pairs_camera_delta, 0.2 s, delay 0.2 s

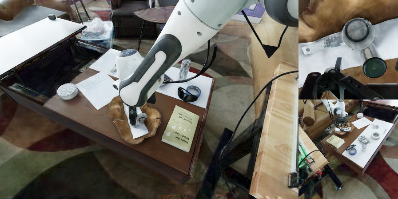R -77 92 727, 0 74 67, 7 67 -74, 88. Camera 688, 3 -64 -77

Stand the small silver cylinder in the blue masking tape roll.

position x=+2 y=+6 z=+0 rotation rx=-1.6 ry=-0.3 rz=-1.7 grip=-54
